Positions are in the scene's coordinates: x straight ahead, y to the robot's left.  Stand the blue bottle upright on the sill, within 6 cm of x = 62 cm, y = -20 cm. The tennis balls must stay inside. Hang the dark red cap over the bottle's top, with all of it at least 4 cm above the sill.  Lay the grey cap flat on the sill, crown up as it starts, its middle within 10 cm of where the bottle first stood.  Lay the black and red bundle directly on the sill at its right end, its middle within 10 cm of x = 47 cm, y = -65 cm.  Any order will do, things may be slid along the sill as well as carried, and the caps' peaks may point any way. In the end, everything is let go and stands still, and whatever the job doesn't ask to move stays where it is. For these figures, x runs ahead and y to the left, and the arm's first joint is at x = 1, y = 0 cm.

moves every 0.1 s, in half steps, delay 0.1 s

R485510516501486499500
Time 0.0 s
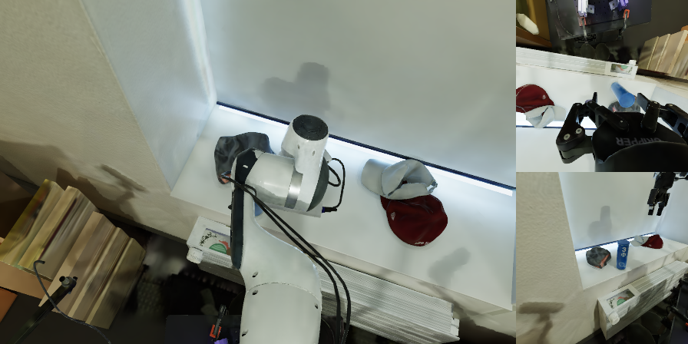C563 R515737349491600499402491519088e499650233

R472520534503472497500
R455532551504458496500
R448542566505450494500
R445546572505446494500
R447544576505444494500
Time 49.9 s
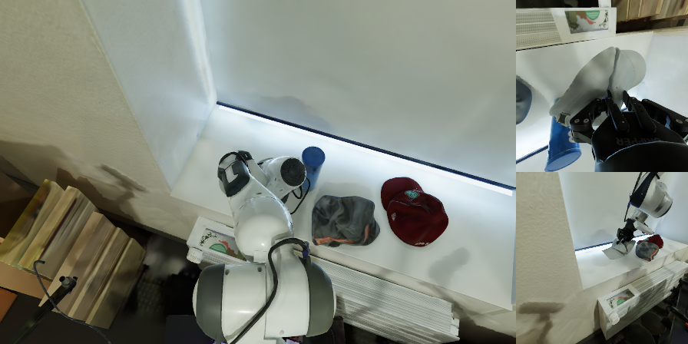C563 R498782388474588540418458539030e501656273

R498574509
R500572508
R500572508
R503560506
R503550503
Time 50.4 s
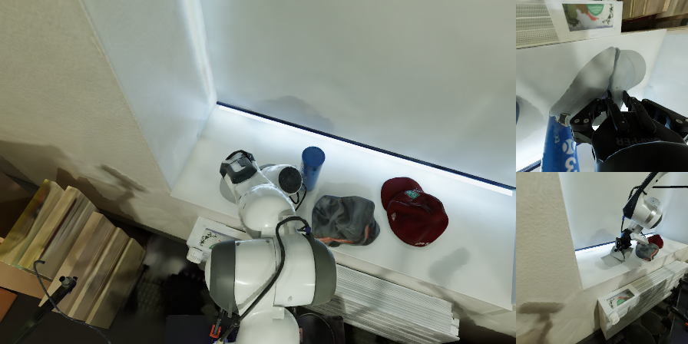C563 R497797390474588540418458539030e504663284

R504540501
R504530498
R504524496
R504516493
R502512491
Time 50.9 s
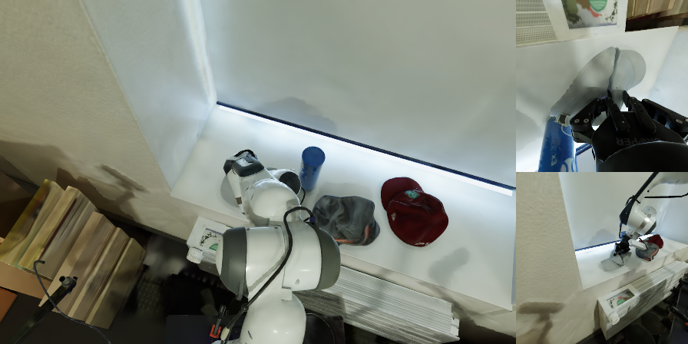C563 R497805392473588540418457538030e507668291

R502510491
R504510490
R504512490
R504510490
R504504490
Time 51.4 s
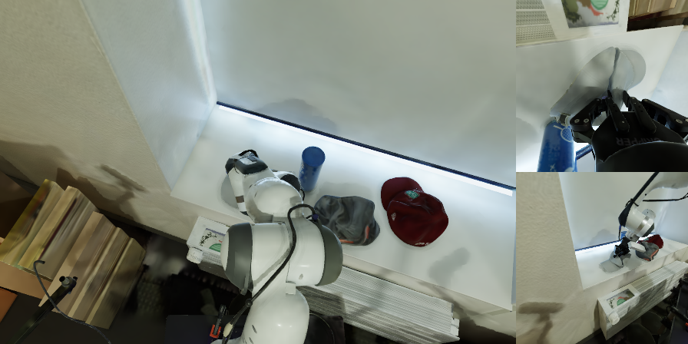C563 R497809392473587540418457538030e509670294

R504498490
R502494489
R504492487
R504492487
R502494486
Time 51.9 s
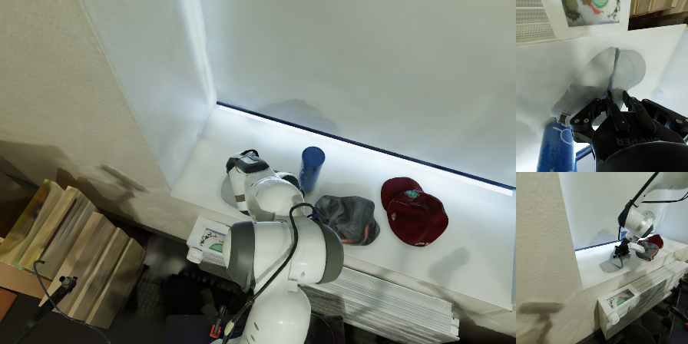C563 R497810392473587541418457538030e510671295

R502494486
R502494486
R501494487
R501494490
R501494490
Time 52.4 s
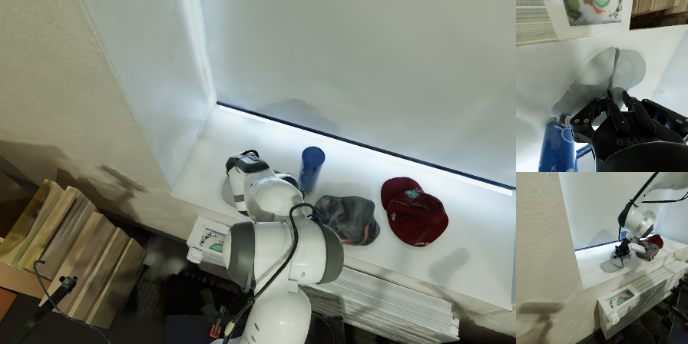C563 R497810392475587541417458538030e510671294

R500494494
R500496497
hold
hold
hold
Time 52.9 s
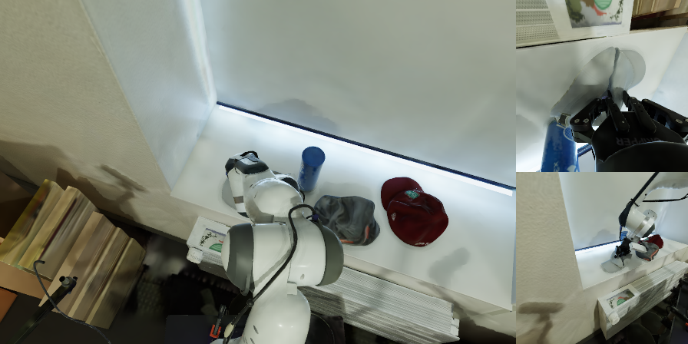C563 R497809390475588541417459538030e509670293

hold
hold
R499500501499500501516
R499500501499500501516
R499500501499500501516
R499500501499500501508
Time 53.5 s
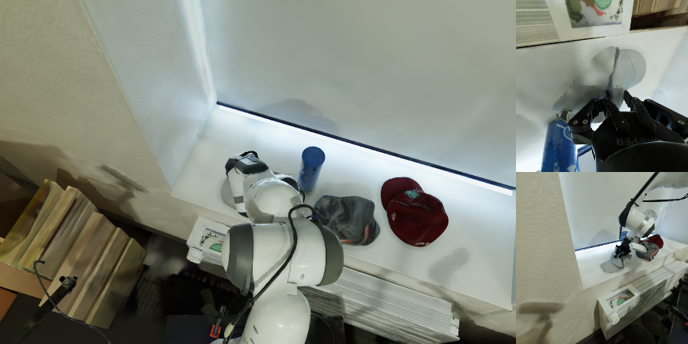C563 R497809390475588541417459538041e509670293

hold
hold
hold
hold
hold
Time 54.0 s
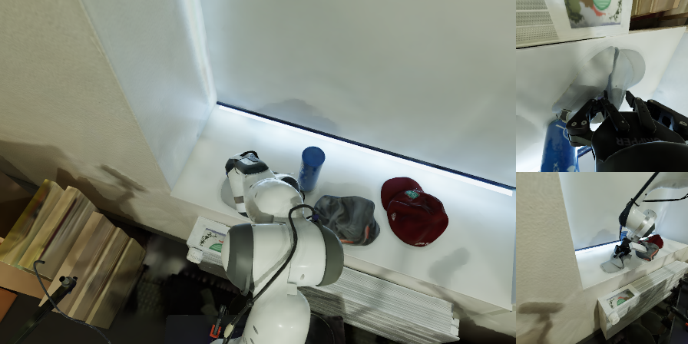C563 R497809390474588541417458538046e509670293

hold
hold
hold
hold
hold
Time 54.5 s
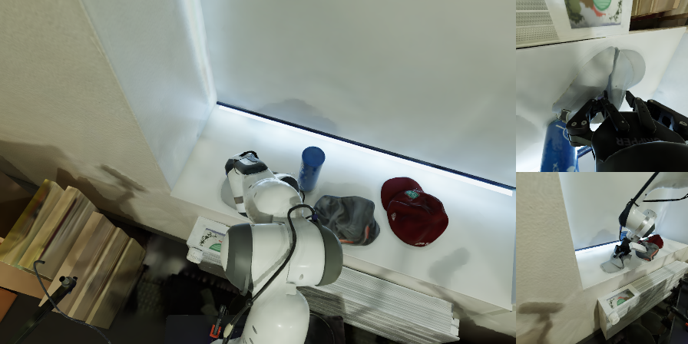C563 R497809390474588540417458538046e509669293

hold
R508478491
R513456480
R537426463
R557402444499500499500
R577412440497502494505
R587432441495504493505
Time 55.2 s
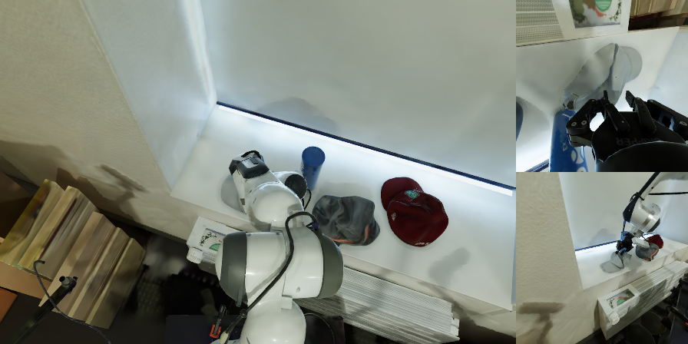C563 R503800389475588541417458538046e507664287

R588456445493504493500
R563480458493504496500
R567490466491504495500
R572492472493504493500
R584492474493504493500
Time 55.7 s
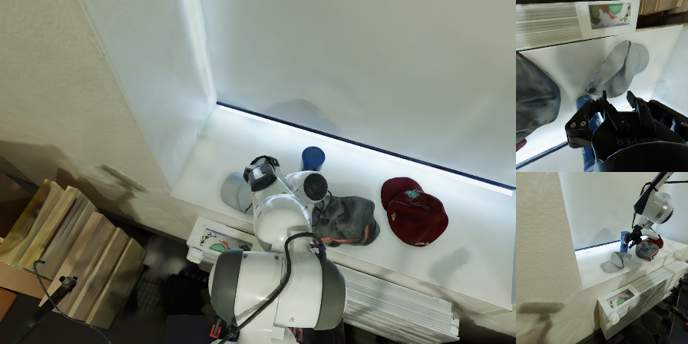C563 R518792382480590539417463541051e506658276

R567492477496502496500
R570490477496502496507
R574490479494502495507
R585488478493504493505
R569490484496504496500
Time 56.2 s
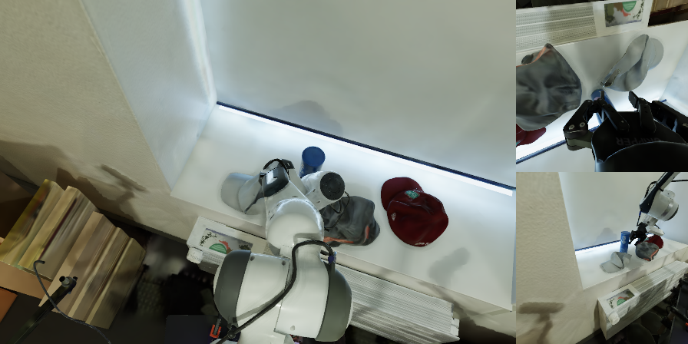C563 R532790378485592536416469545058e508657274

R572490487496504496500
R577488490496502496500
R589488489494502495500
R573490494496502496500
R576490494496502496507
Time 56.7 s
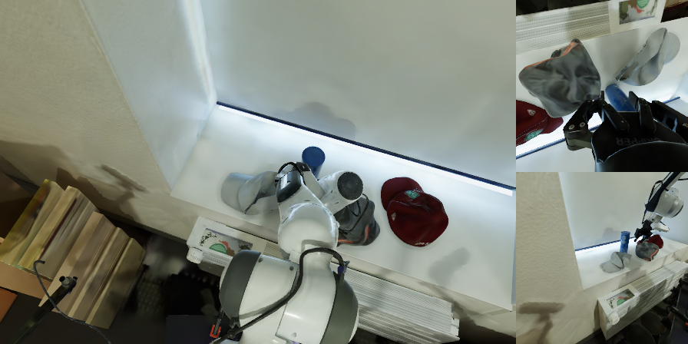C563 R547788374490594533416474548058e510657272

R578492495496502496507
R587492494494504495505
R572496498496502496500
R578498498496502496500
R582502499494502495500
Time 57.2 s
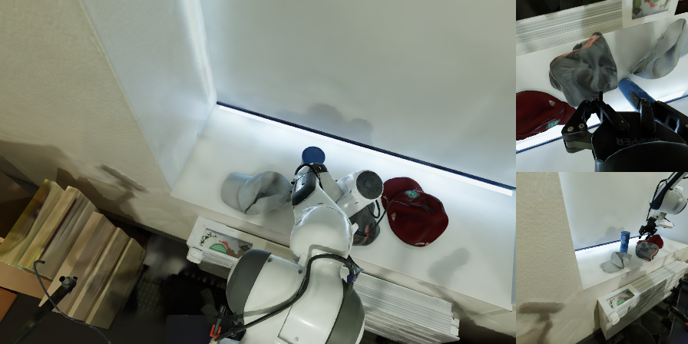C563 R561785371494595531417478551065e512657271

R595504498494504495500
R578508501494502497500
R582510502493502496508
R586510504494502495508
R598510503493502493505
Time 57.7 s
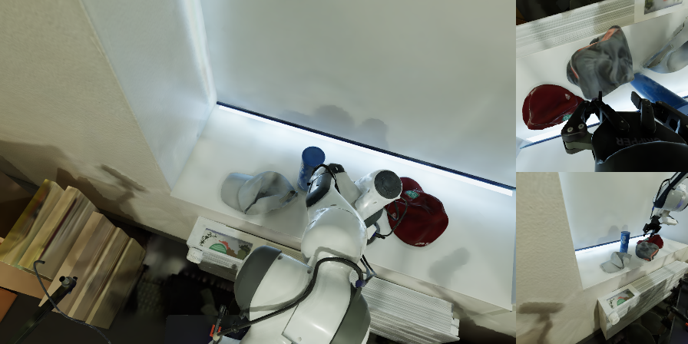C563 R574783367498596528418483554070e515658272

R581512504494502495500
R585512502493502496515
R589512503493502496515
R599510502494502495512
R582510505494502495500
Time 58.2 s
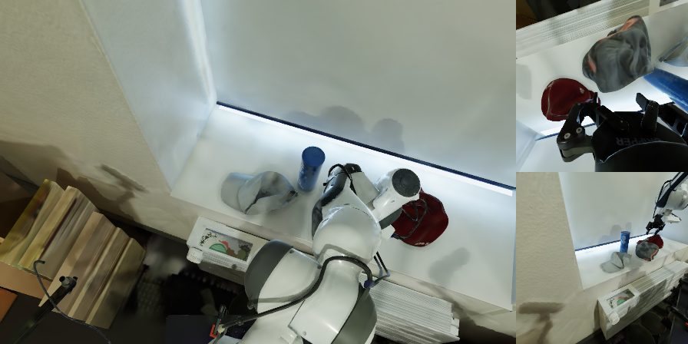C563 R589782365503597525419488557086e518660274

R586512504494502495500
R589512503494502495500
R601512503493502493500
R584514504493502496500
R588514505493502496500
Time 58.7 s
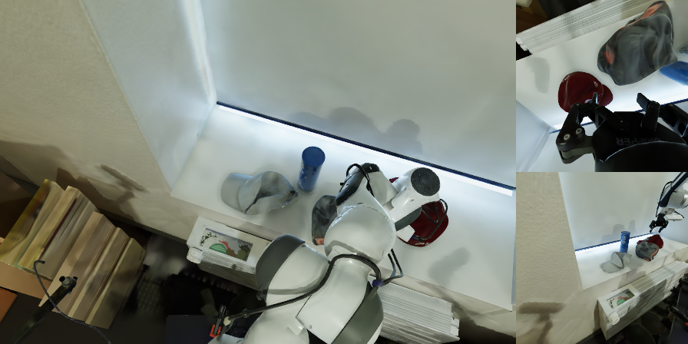C563 R604780362508597521420494560088e522662276

R592514503493502496500
R602512501493502493500
R586514504494500495500
R582516505494500495500
R577518508494500497500
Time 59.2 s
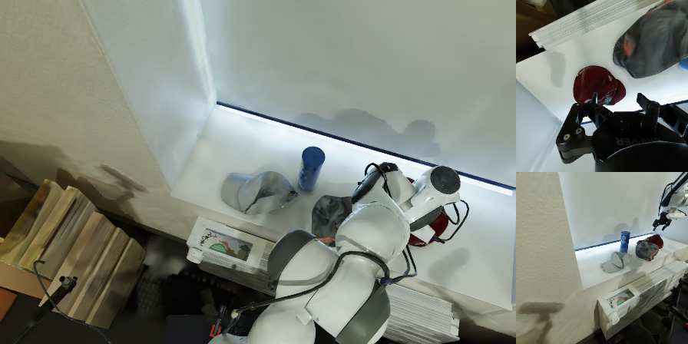C563 R618779359512598518422499562088e527665279

R574518508494500497500
R570516507
R561518507494498497500
R546518509
R539518511
